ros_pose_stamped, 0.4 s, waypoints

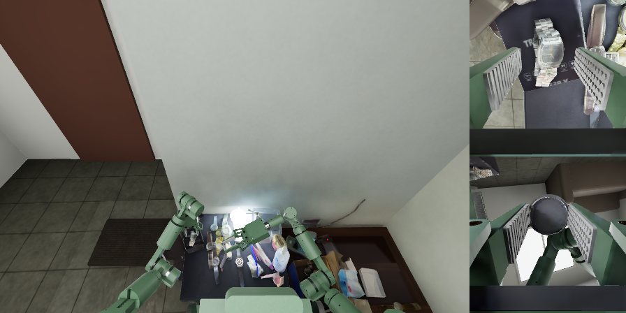R 385 89 218, -33 89 -30, -94 -29 17, 39. L 488 282 133, 0 0 -100, 10 -100 0, 54. Camera -54 68 1280, 71 -1 -71, 0 -100 2
right_pose: {position: {x: 0.3850, y: 0.0893, z: 0.2180}, orientation: {x: -0.617, y: 0.518, z: 0.515, w: 0.292}}
right_gripper: {position: 0.0393}
left_pose: {position: {x: 0.4885, y: 0.2820, z: 0.1328}, orientation: {x: -0.999, y: -0.050, z: 0.002, w: 0.001}}
left_gripper: {position: 0.0538}

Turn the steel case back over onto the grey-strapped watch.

right_pose: {position: {x: 0.4068, y: 0.0679, z: 0.2629}, orientation: {x: -0.591, y: 0.453, z: 0.532, w: 0.402}}
right_gripper: {position: 0.0375}
left_pose: {position: {x: 0.4881, y: 0.2822, z: 0.1330}, orientation: {x: -0.999, y: -0.049, z: 0.001, w: 0.000}}
left_gripper: {position: 0.0551}
